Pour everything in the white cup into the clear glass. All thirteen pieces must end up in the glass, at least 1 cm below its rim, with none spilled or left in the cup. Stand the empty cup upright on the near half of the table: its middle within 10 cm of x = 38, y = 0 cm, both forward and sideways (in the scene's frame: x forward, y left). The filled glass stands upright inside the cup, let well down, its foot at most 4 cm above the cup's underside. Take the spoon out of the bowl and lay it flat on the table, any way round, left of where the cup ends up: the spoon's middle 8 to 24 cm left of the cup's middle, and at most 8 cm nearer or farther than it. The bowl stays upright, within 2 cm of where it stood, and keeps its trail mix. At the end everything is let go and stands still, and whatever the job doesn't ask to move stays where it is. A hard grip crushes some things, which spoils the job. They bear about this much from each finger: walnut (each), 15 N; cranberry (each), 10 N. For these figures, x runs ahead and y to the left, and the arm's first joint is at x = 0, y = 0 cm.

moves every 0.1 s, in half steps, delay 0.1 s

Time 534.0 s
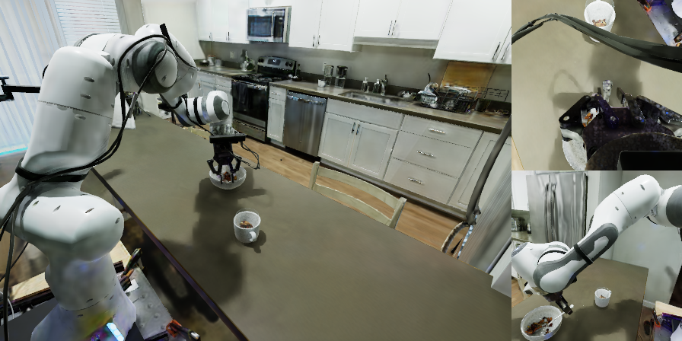C529 R472637460514588455405499469040e430519390

R505516506
R504516507
R503514503
R501510502
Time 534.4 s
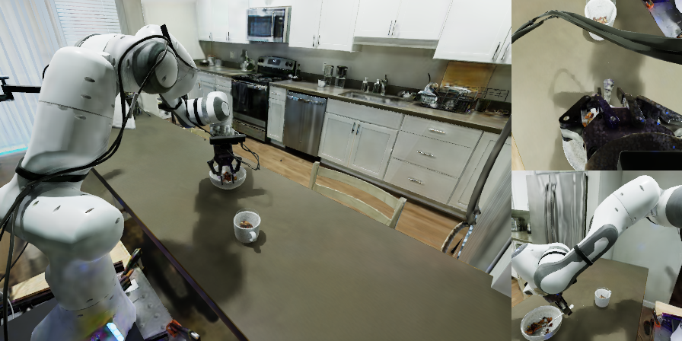C529 R472638460514589456405500469040e430519390

R502504499
hold
hold
hold
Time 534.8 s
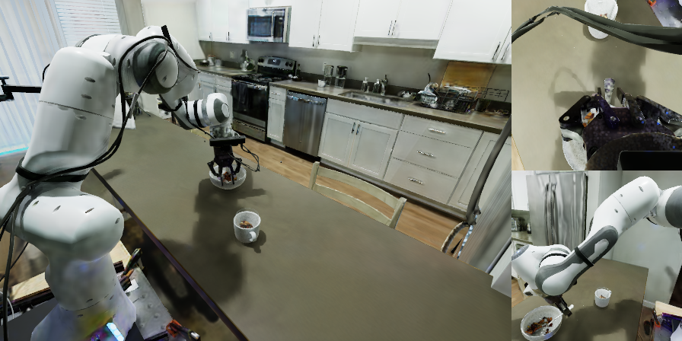C529 R473639460515589457405501469040e430519390

hold
hold
R497498503
R497498503501500502460
R498498501501500502460
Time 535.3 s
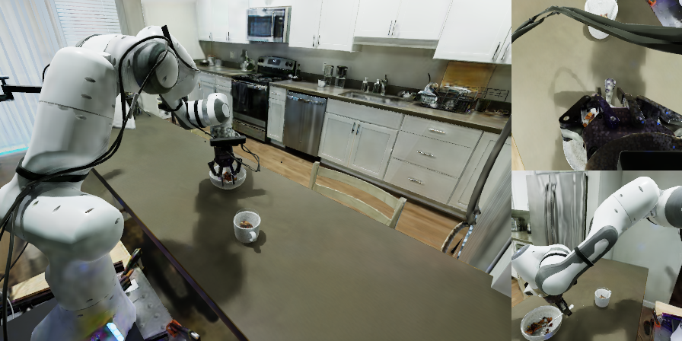C529 R473639460514589457405501469039e431519390

R498498501501500502462
R499498498500500500472
R499496498500500500481
R499496498500500500483
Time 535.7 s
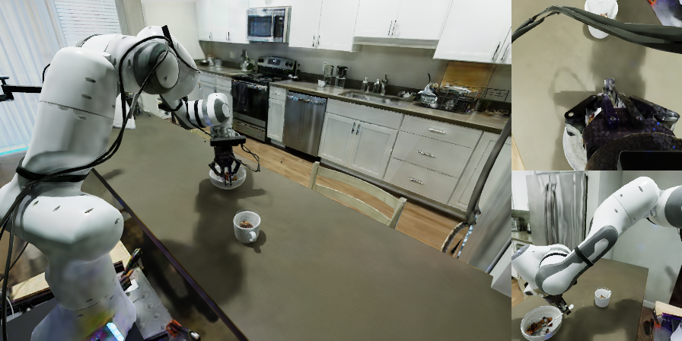C529 R473639460514589457405500469017e431519390

R499496498500500500483
R499498498498500501483
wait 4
R499494498504500502490
R499492498508500504490
R497482500519500508490
R496476501530498511490
R493468495542498517490
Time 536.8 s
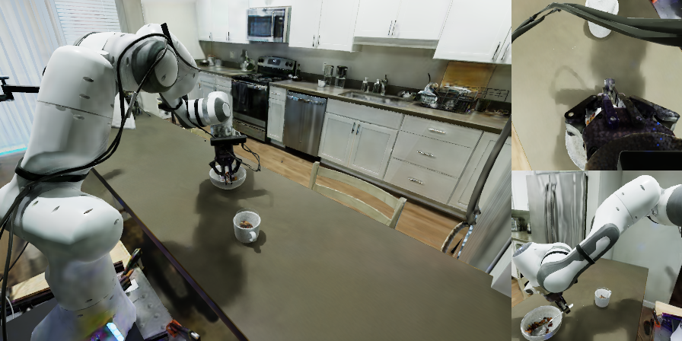C529 R473638461513591461405501470017e431517387

R491462486549498519490
R487460456549492519490
R480462428548488517490
R474478405540484514490
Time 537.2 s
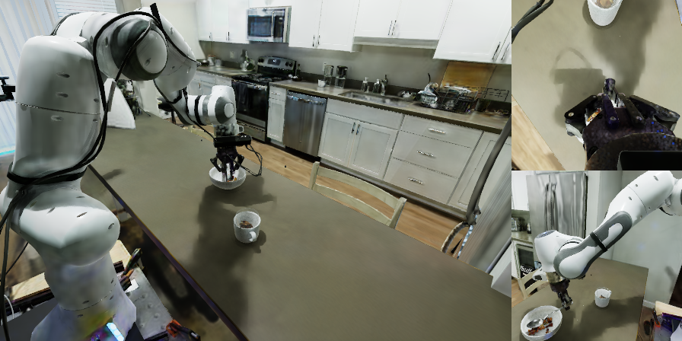C529 R474633461505598482405499468017e429509376

R471492392532482510490
R472504394525480508490
R474518399518480506490
R476530405513480503490
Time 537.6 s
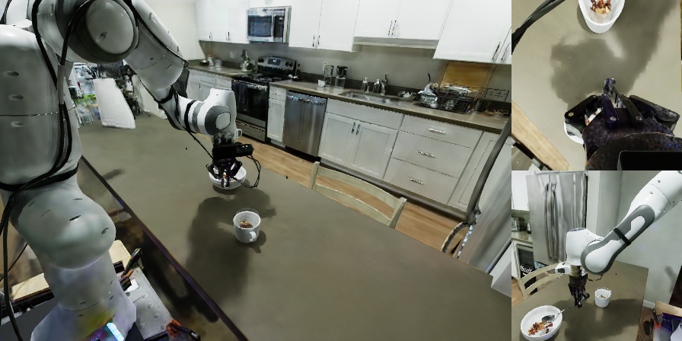C529 R471633447500600496408499460017e424502362

R481534414511482501490
R488526438508488501490
R491524448507490499490
R497518459507490499490
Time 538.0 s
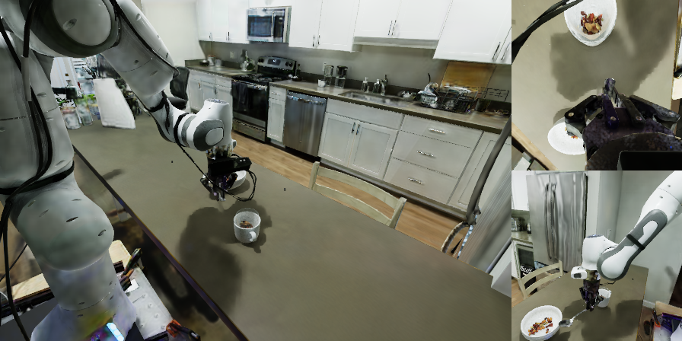C529 R468638434499600499412499453017e421499356

R498518463506490501490
R500516466506492501490
R504512473506494501490
R505508481506496501490
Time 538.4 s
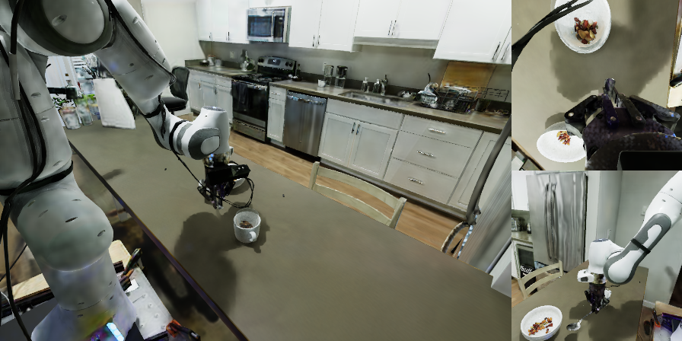C529 R466642428499600499414498448017e420499354

R505502488506498501490
R507502489506498498490
R507502489506496498490
R505502488506496498490
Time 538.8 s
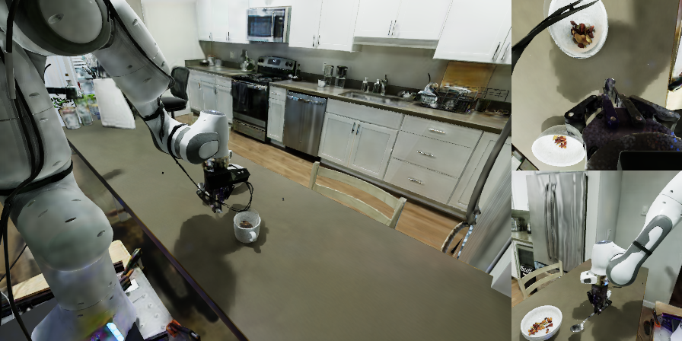C529 R466643425499600499415498447017e420499354

R507504486504496499490
R508500491
R509498495
R510494500
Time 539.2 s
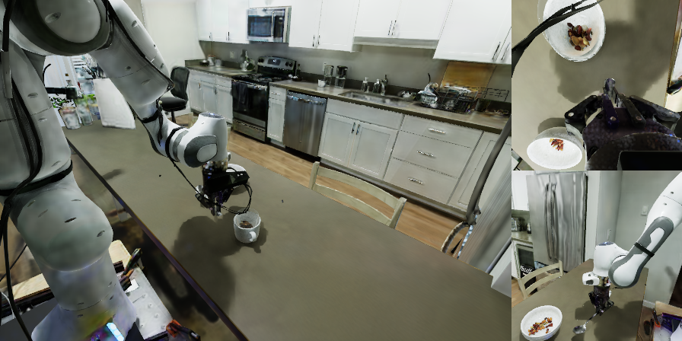C529 R465645423499600499416498446017e419499354

R510494502
R511494504
R511494504
R510494502
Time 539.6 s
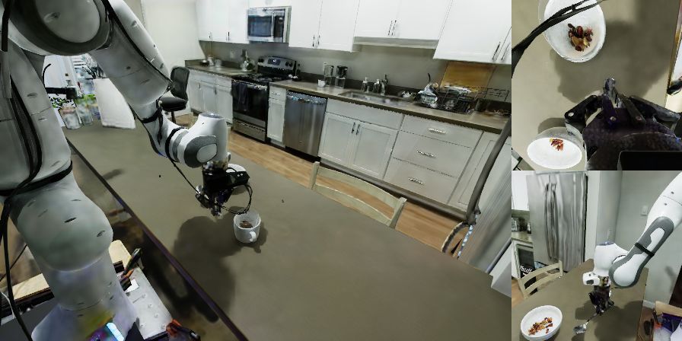C529 R466645423499600500416499446017e419498353

R504496502
hold
R497500503
R496500501
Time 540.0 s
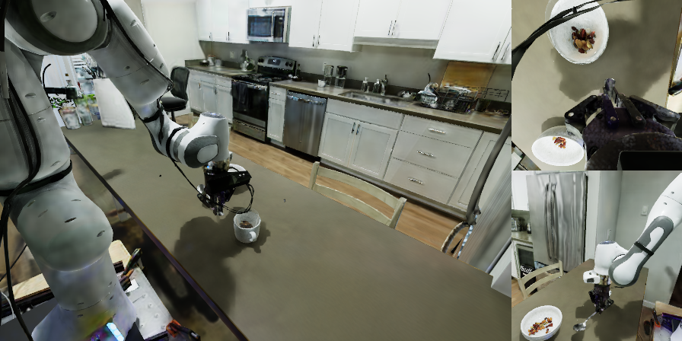C529 R467644423499600501416500446017e419498353

R497500503
R497500503
hold
hold
hold
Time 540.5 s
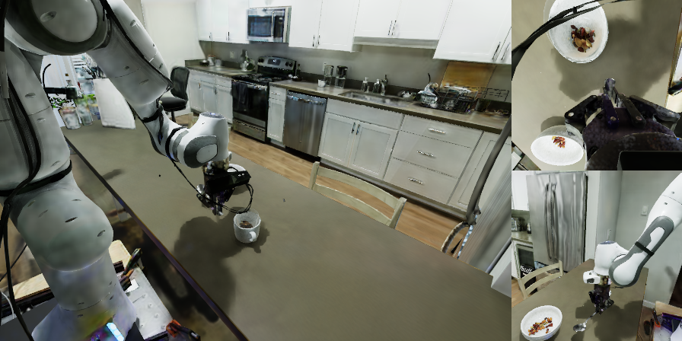C529 R467644423499600501416500445017e419498353

hold
R500510500
R500518500
R498534501
R498544501
R500550503
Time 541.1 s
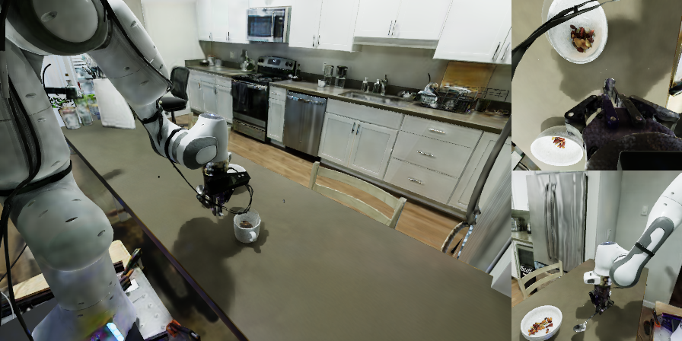C529 R467645423500600502416501445017e420499353

R501546504
R501542504
R502536506
R502534506
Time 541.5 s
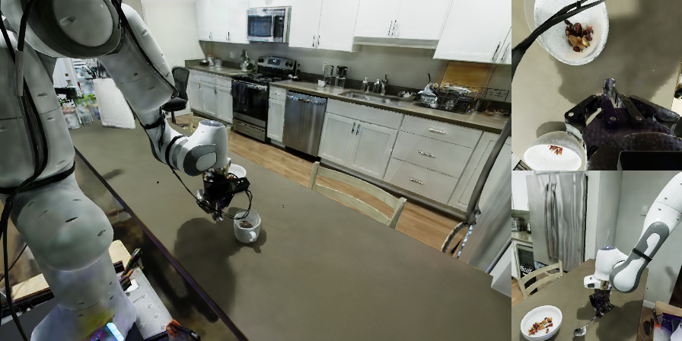C529 R466650423500600502416501445017e422500357

R502532506
R502526506
R502524506
R504522507
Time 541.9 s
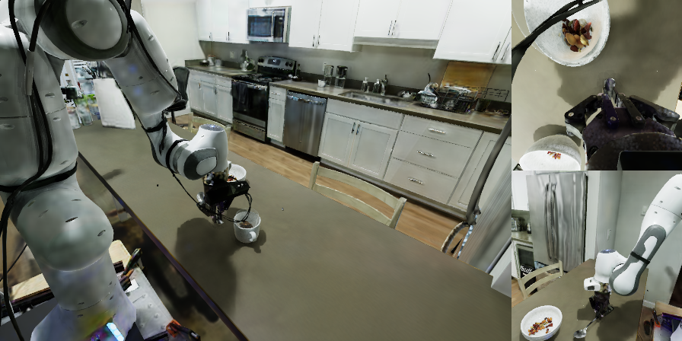C529 R466653423500600502416501446017e424501359

R504518507
R504516507
R504514507
R504512507
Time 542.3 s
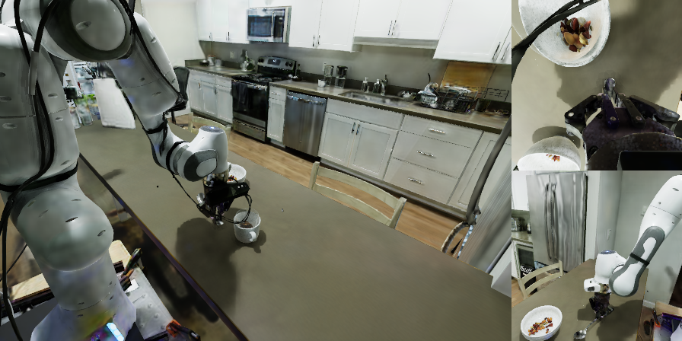C529 R466654423500600502416501446017e425501360

R504512507
R504510507
R504508507
R502504506
hold
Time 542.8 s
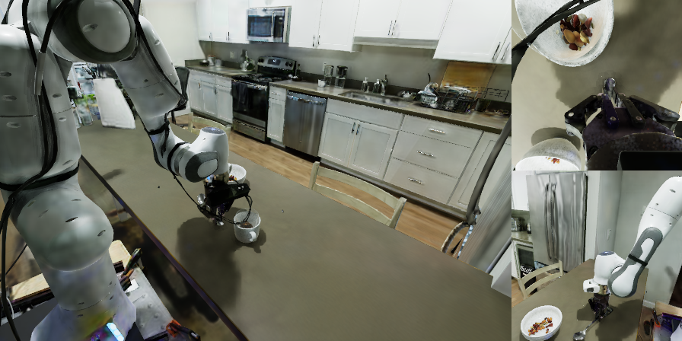C529 R467655423499600501416500446017e426502361

hold
hold
hold
hold
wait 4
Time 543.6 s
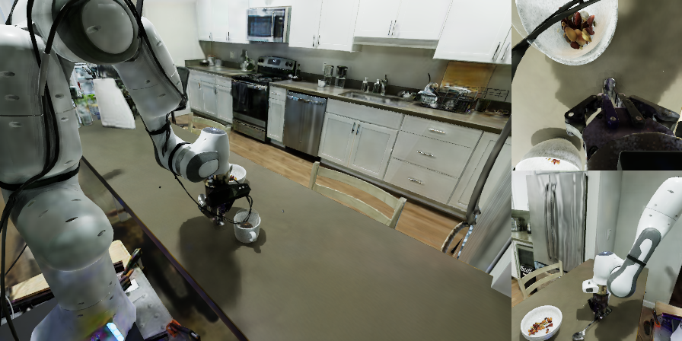C529 R467656424499600501416500445017e426502362

hold
R499498498500500500523
R499498498500500500523
R499498498500500500523
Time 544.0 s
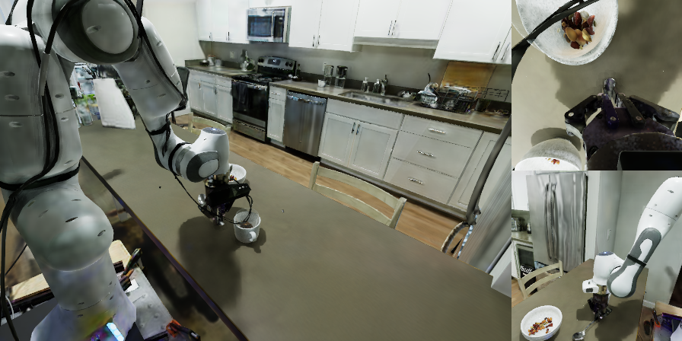C529 R467656424499600501416500445021e426502362

R499498498500500500515
R497498497500500500506
R499500496
R499500496
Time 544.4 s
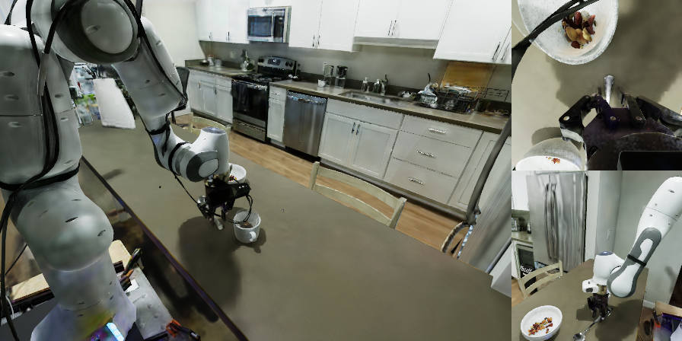C529 R467655424499600501416500445040e426502362

R499500496
R499500496
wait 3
R502484499
R502468499
R502426499
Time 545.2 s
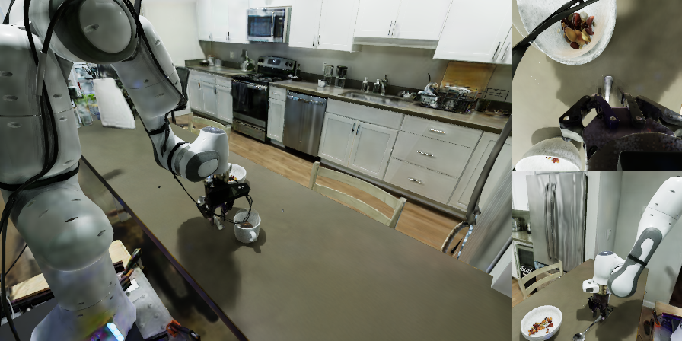C529 R467655424500600502416501445040e425501360

R499388496
R499358496
R499340498
R499364498
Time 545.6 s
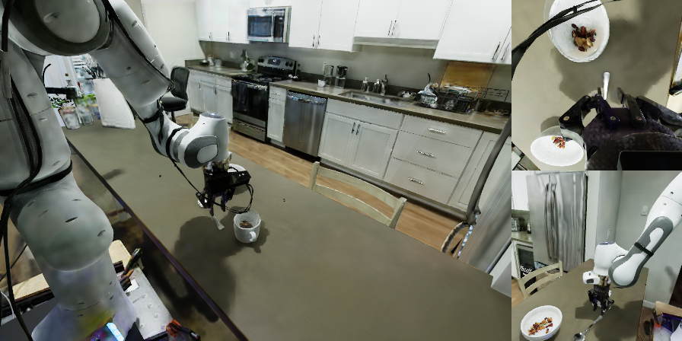C529 R467641424500600501416500445040e418498352

R497394497
R497440497
R499474498
R500494503
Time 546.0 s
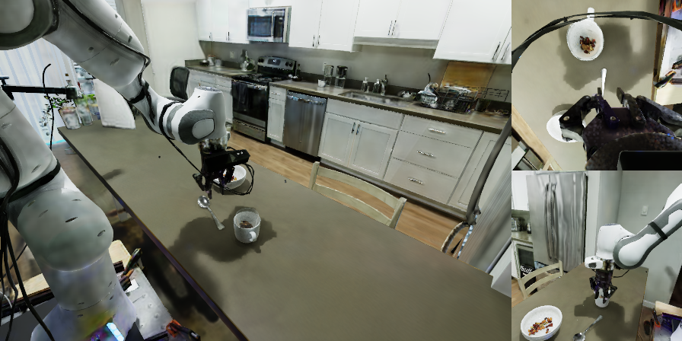C529 R467625423501600502416502445040e409496340

R500504503
R502504506
R502502509
R502502509
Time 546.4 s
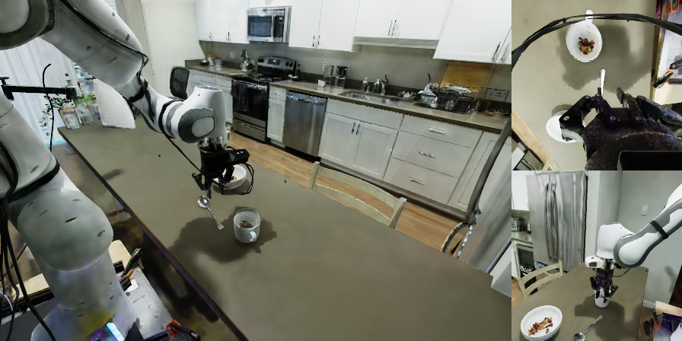C529 R466625423500600501416501445040e408496339

R502500509
R499500506
hold
hold
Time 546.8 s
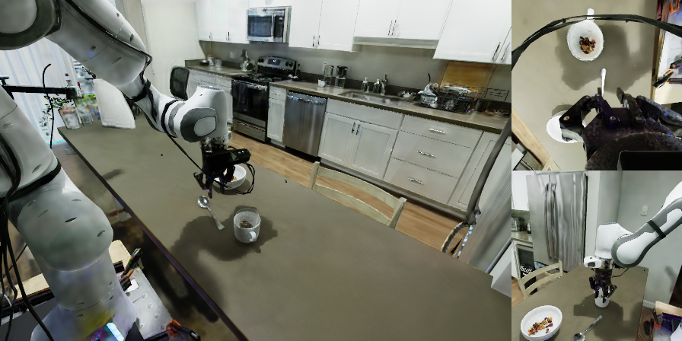C529 R467625424500600501416500445040e409496341

hold
hold
hold
hold
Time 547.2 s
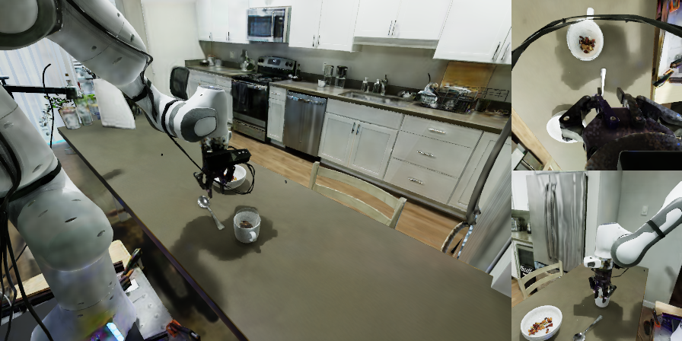C529 R467625424499600501416500446040e410496341

hold
hold
hold
hold
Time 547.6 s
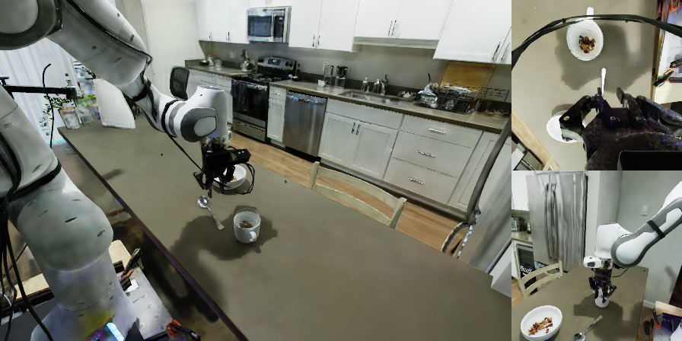C529 R467625424499600501416500446040e410496341

hold
hold
hold
hold
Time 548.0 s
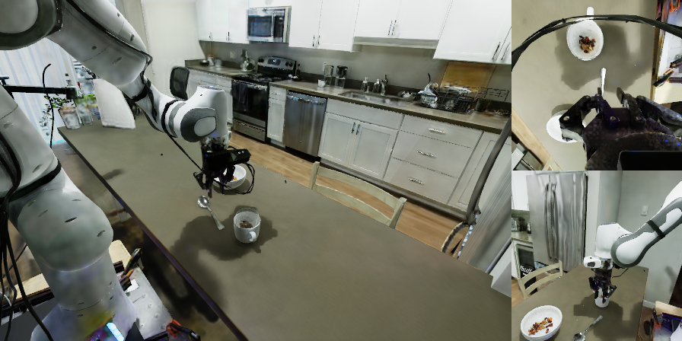C529 R467625424499600501416500445040e410496341

hold
hold
hold
hold
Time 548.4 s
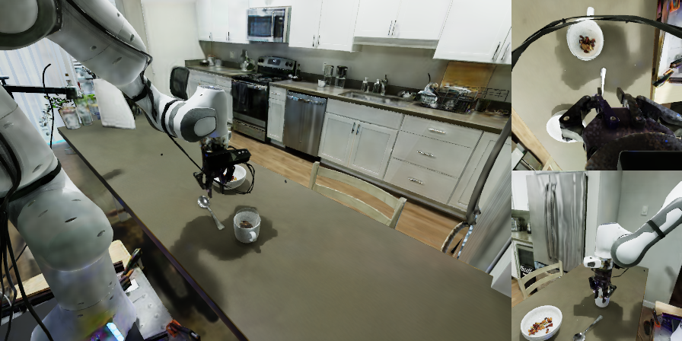C529 R467625424499600501416500445040e410496341

done
